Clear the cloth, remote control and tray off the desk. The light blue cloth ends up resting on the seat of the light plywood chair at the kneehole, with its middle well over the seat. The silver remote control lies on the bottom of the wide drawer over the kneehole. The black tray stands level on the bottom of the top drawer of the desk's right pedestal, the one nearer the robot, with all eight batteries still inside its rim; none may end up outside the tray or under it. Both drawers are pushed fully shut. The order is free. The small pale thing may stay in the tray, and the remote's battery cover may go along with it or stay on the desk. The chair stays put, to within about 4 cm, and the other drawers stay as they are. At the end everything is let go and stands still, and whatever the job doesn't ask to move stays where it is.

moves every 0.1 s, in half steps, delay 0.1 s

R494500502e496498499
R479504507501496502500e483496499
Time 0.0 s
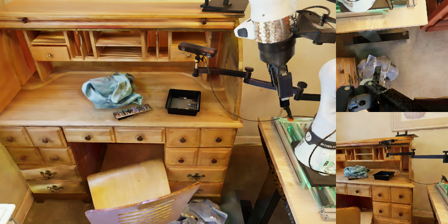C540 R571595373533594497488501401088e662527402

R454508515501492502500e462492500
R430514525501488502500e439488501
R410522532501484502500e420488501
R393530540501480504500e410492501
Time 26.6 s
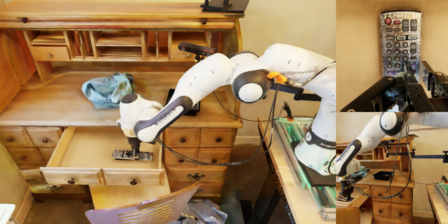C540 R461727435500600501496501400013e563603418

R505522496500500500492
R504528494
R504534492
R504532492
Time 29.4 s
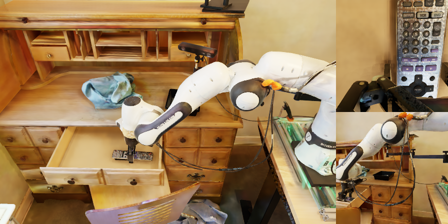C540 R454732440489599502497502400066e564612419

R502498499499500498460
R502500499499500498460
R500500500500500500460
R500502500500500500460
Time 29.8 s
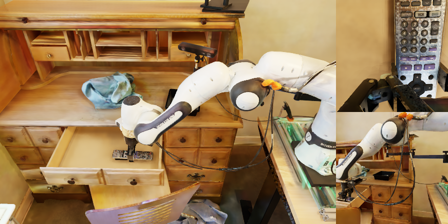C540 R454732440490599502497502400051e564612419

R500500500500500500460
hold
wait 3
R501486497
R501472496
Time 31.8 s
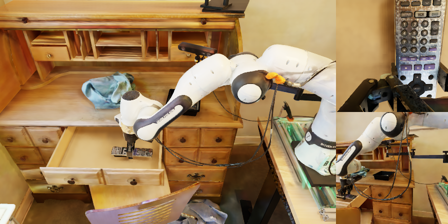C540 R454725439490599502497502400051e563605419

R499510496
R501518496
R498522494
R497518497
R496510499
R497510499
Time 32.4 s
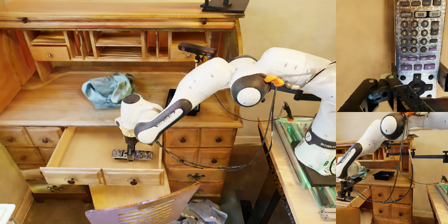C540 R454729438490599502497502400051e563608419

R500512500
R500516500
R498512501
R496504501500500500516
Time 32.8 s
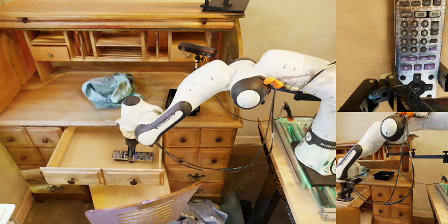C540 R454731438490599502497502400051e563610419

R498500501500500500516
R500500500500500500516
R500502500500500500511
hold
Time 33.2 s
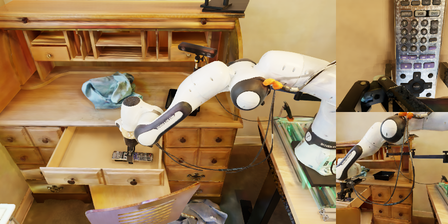C540 R454731438490599502497502400066e563611419

hold
hold
hold
hold
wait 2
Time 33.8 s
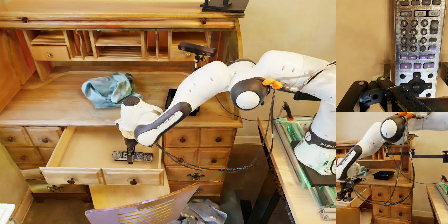C540 R454732438490599502497502400067e563609419

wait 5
R506454498
R509408497
R513376487
R512384479501500497500
R511424456505500496460
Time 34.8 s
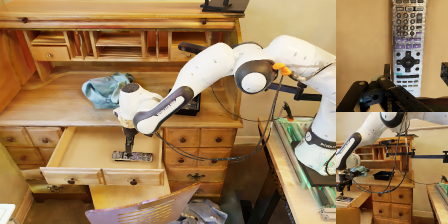C540 R454713437489599502497502400067e564593417

R512444441508500497460
R513470430509500497460
R513486437508502497460
R512498441508502497460
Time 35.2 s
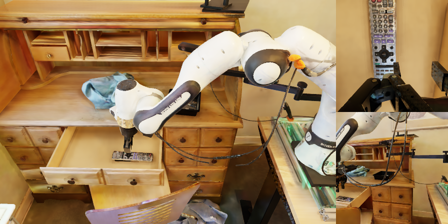C540 R455702424491599507497507400041e566582410

R511498439508500497464
R510494435508500497473
R512494435507500496483
R511494439508500497492
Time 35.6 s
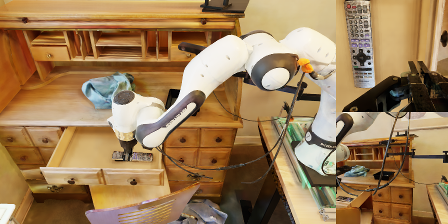C540 R457702410493599512497512401004e566581402

R509494440508502497500
R511498437508502497500
R511502437507500496500
R507518445508500497500
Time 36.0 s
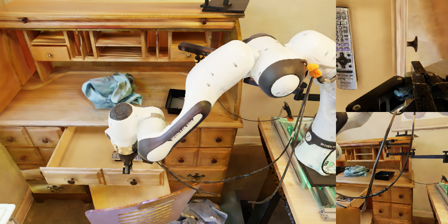C540 R459701397495598517496517401000e567581394

R507534451506500498500
R504554473
R501562491502500499500
R497566509
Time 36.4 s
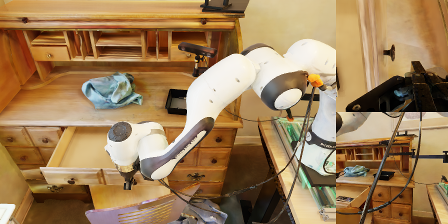C540 R461709388497598520497520402000e566587389

R496566508
R497554518
R499544530
R498520545503500501500
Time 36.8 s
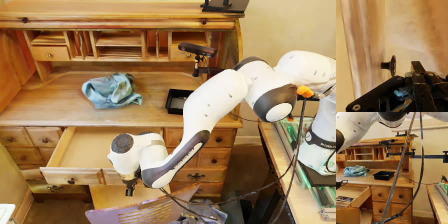C540 R461722391497598521497521402000e564596390

R499504553
R502496563509500501500
R503496577513502502500
R503498579516502503500
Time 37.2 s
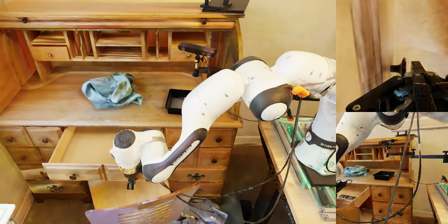C540 R461724402496597524496524403000e563598392

R503498573516500503500
R503498571516500503500
R504498575516502503500
R504498575516502503500
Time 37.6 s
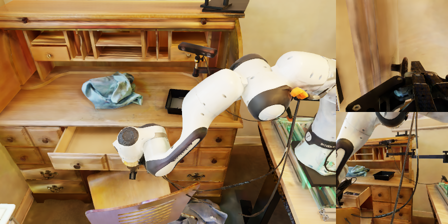C540 R461724416494594534495534406000e563598393

R504498575516502503500
R504498575516502503500
R504498575515500501500
R504498575516500503500
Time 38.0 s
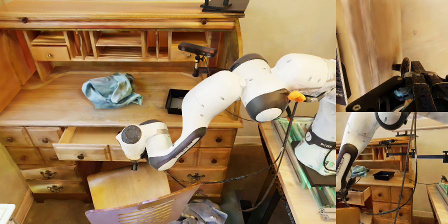C540 R461724430493589544493544410000e563599394

R504498575516502503500
R504498575516502503500
R503498571515502501500
R501498546509500501500
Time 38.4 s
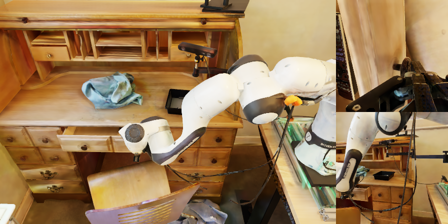C540 R462724445491584553491553416000e563601395

R500498538507500502500
R501498535507502502500
R502498544509502501500
R503498539509500501500
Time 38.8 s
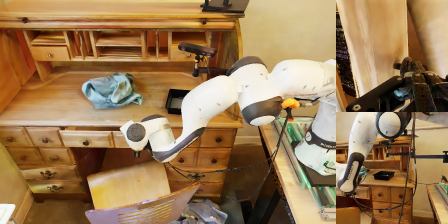C540 R462724452491581558490557419000e562604396

R501498529
R501498523
R503498522
R503498520
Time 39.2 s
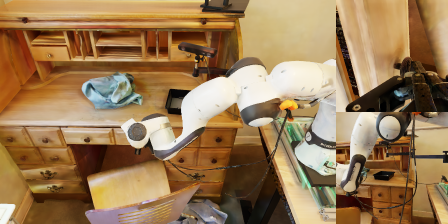C540 R462724457490579560490559420000e562605397

R503498520
R502498518
R503498520
R501498516
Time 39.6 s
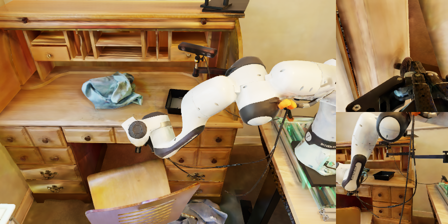C540 R462724459490579560490559420000e562605399

R501498510
R501498508
R501498508
R501498508
R501498508
R501498508
R501498508
R501498508
R501498508
R501498508
R501498508
R501498508
R502460487497506503500
R501420466494512506500
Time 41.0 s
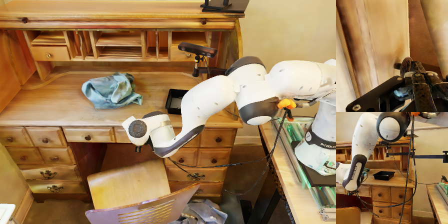C540 R462723460490579560489559420000e562603399

R504386463486516509500
R509390470482518510500
R509402495479518513500
R506404504479520513500
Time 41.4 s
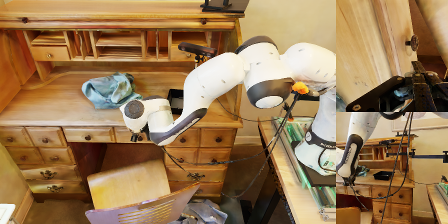C540 R461701456490584554475550417000e565585397

R507412521477520514540
R507420540477520514540
R506452557483514512540
R503474554486510509540
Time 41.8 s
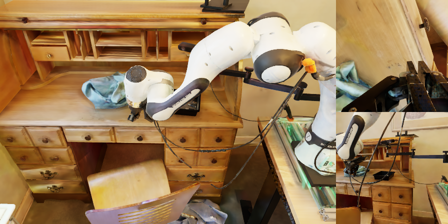C540 R462682464489589543457535417016e570572404

R502492544489508506540
R499488549489508506540
R499486555489508506532
R501488554487508506523
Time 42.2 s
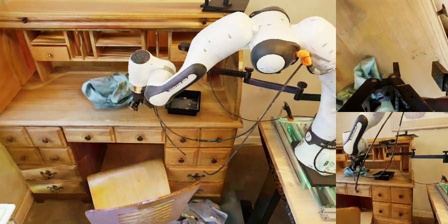C540 R463679477487591538450527418051e571570412

R500488551490508508515
R500486551490508508506
R498488545489508506500
R498492539491506505500
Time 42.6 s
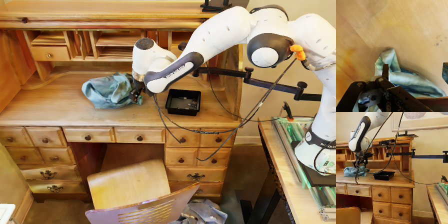C540 R464676490485593533443519420070e572570420

R498494530493504504500
R496500508
R496498506494502502500
R496496508
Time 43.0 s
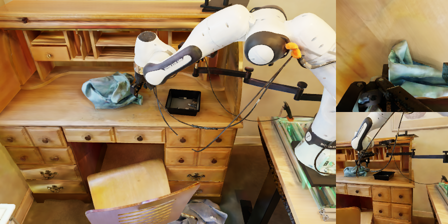C540 R464674496483594530440515421070e572572425

R499496515496502501500
R499498511497502503500
R497500503
R495498504497500503500
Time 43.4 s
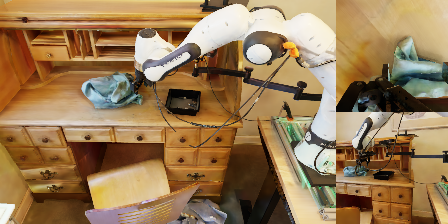C540 R464673500483594529438513422070e573573427

R496498506494502502500
R498498507
hold
R497502491
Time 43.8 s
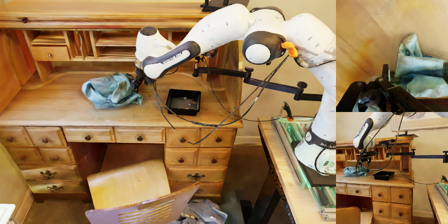C540 R464673503483594528437511423070e573573429

R496502489
R497502492
R498500494
R498500494
R498500494
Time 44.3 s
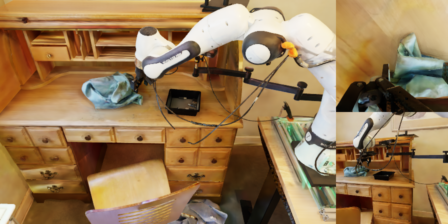C540 R464673502483595528437511423070e573574429

R499500496
hold
hold
hold
R496524506500498500486
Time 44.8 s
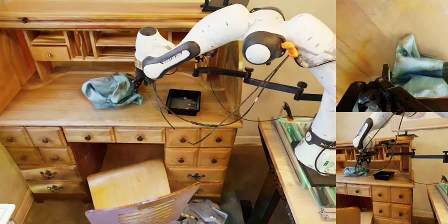C540 R463673502482595527437511423070e573574429

R492548513500498500487
R485560520501498502489
R485546518
R487528511
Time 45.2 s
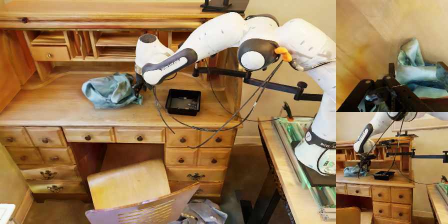C540 R462682504482595527438511422057e571580431

R493512504
R494516506
R496518506500498500500
R494520506
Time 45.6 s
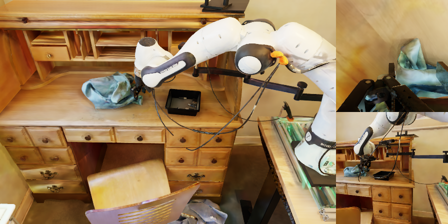C540 R461686505482595527439511422057e570585433

R494518506
R494512506
R496512506
R496514506
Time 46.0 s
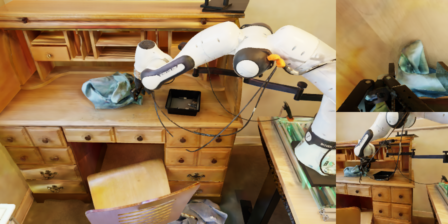C540 R460689506482595527439511421057e569588434

R495510504
R496506501500498500460
R498502501500498500460
R498500501500500500460
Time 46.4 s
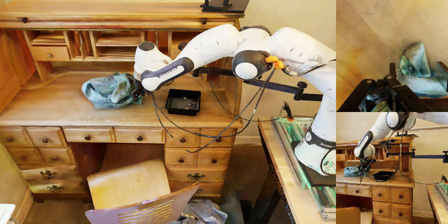C540 R460691507482595527440511421050e569590434

R501500502500500500460
R500500500500500500464
R500502500500500500473
R500502500500500500481
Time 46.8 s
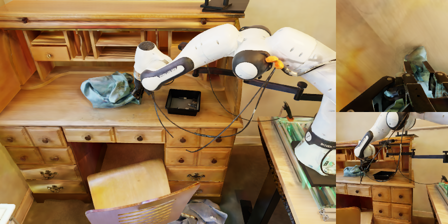C540 R460690507482595527440511421019e569590434

R500502500500500500482
R500502500500500500482
hold
hold
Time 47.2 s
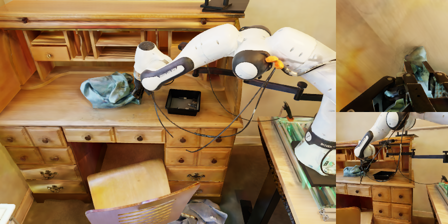C540 R460691507482595527440511421018e569590434

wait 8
R497476497
R495454491
R492430484504494499490
R492424477505490496485
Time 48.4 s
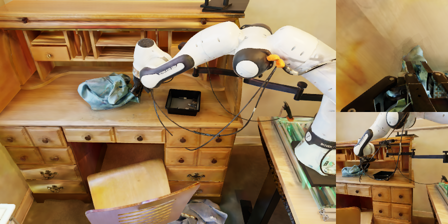C540 R458685506481594527441511420015e570588433

R490424476509486495486
R489422479511484494486
R490418476513482494490
R492416471515480493490
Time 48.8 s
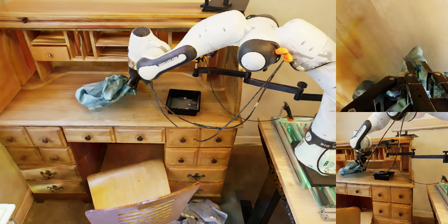C540 R455669501480593531450518415014e571578429

R492414465515478493490
R496414461515478493490
R497412461516476492490
R497412461517476494490
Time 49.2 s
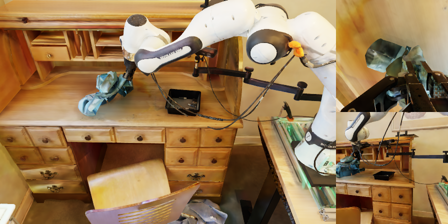C540 R452651493479590538467530410014e573569423

R501450477509488497490
R506486498
R506506513
R499500504
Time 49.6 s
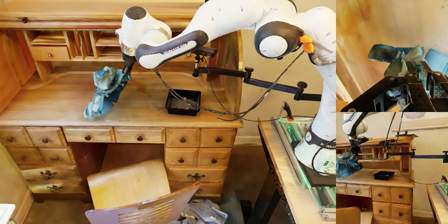C540 R452643490477588542475536410014e576563419

R499492496
R502496499
R503500503
hold
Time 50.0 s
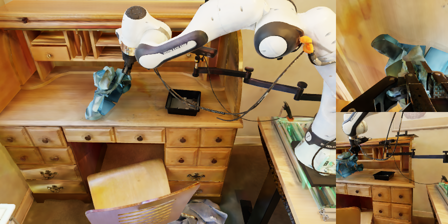C540 R452642490477588542475536410014e576563419

hold
hold
hold
hold
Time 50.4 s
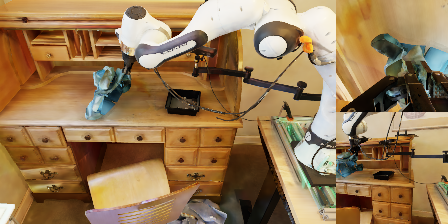C540 R452642489477588542475536410014e576563419

R501500472
R500502443498498501490
R501502426
R503502434498500501490
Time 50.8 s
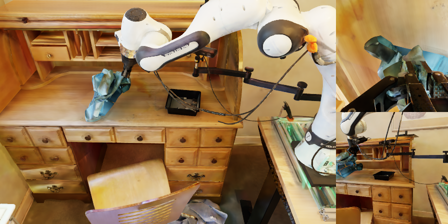C540 R452643481477589540476535409014e576561416

R503502440
R502502436499500503490
R501500434499500503490
R502500436499498503490
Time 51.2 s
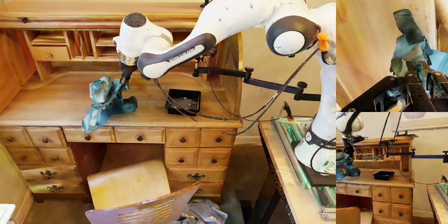C540 R452643467476589539476533409014e579557411

R502500438
R502502436498500501490
R501502434
R502500436498500501490
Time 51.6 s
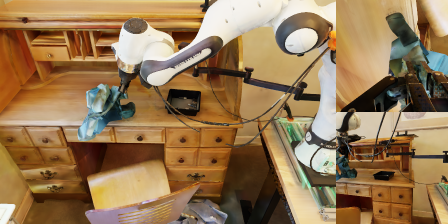C540 R452644453474589537476531408014e581554406

R501502434499500503490
R502502436499500503490
R501510439499498503490
R501514439497498503490
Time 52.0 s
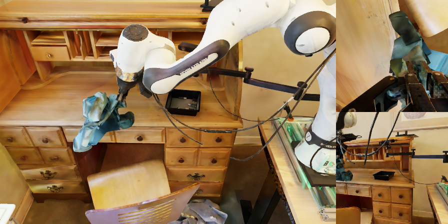C540 R452644439473590535476529407014e582552401

R501526441
R501532445496498501490
R497546454497498503490
R497554465495498504490
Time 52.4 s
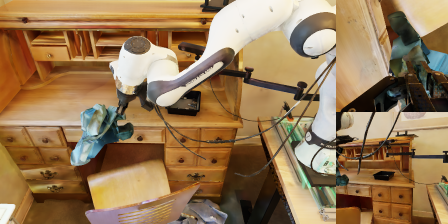C540 R453650426472590532478526406014e582552398

R498562475495498504490
R496562480495498504490
R495564491495498504490
R497568497495498504490
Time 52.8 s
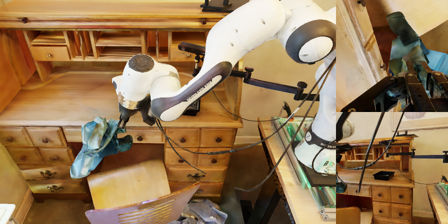C540 R453663422469591529478523405014e580556396

R496568499495498504490
R495566497495498504490
R495568497494498502490
R495568497494498502490
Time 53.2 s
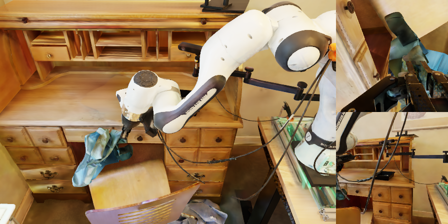C540 R453677421467591525479519404014e575562397

R496566499495498504490
R495566497495496504490
R495568497495496504490
R494566500495498504490
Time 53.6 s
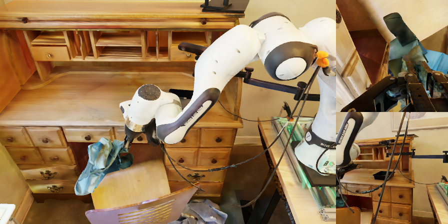C540 R453692421465591522481516403014e571570399

R494566502495498504490
R496566501
R495566504494498502490
R493566504
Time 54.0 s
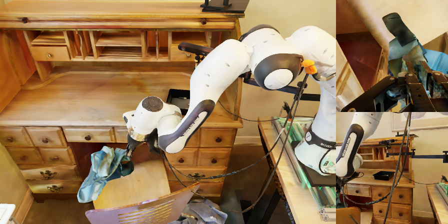C540 R453706422463591519481513403014e567579401

R494566508495498504490
R494568508
R496568508495498504490
R496566508
